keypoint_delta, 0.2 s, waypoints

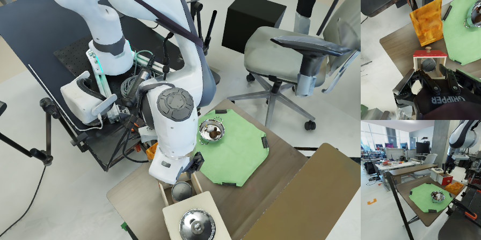R -3 684 263, 2 100 -3, 93 0 36, 56. Camera 810, 0 82 57, 100 0 0

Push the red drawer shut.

R469517578528495467502496457
